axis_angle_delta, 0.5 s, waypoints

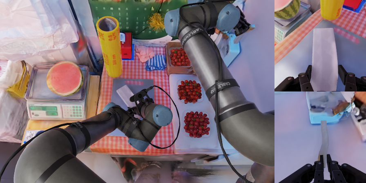R 688 -491 537, 8 -85 -52, 99 0 15, 12. L 458 -19 213, 47 33 -82, 57 -82 0, 65. Camera 93 -6 1147, 43 -3 -90, 0 -100 3

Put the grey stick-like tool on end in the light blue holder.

right position: -0.1 0.0 -7.6; rotation: 0.59 -0.81 0.02 0.1; gripper: 0.0
left position: 0.0 0.0 -2.0; rotation: -0.44 0.89 0.05 0.1; gripper: 2.4
